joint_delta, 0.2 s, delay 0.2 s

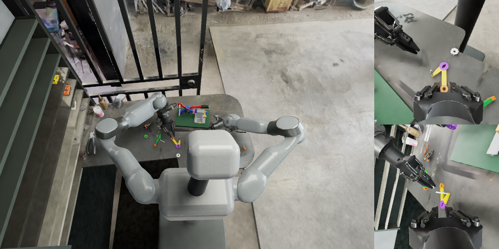R joints 48 43 -112 101 138 -30 -28, 394 10 68, -10 86 -51, 30 -46 -84, 19. L joints -35 -52 80 -81 -31 -20 82, 421 124 49, -41 -28 -87, -57 82 0, 23. Camera -184 39 1283, 49 -1 -87, -2 -100 0

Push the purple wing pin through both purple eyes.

R500500500500500500500501 L480488566484494492442507
